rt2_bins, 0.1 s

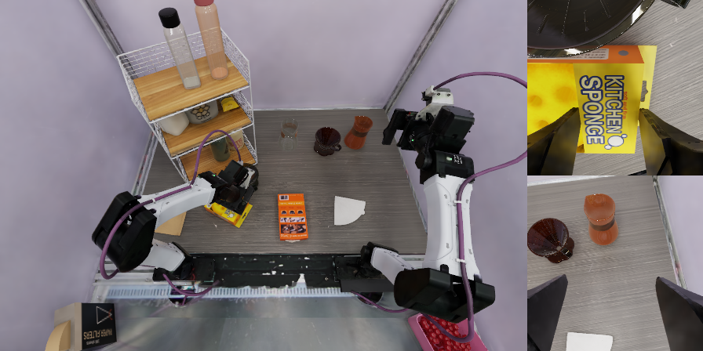R 335 -382 313, 90 -13 -42, -14 -99 0, 86. L 217 141 50, 29 -15 -95, -48 -88 -1, 53. Camera -112 15 855, 49 2 -87, -1 -100 -3

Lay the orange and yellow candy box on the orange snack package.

0 128 128 128 128 128 127 1 128 128 133 128 128 128 113
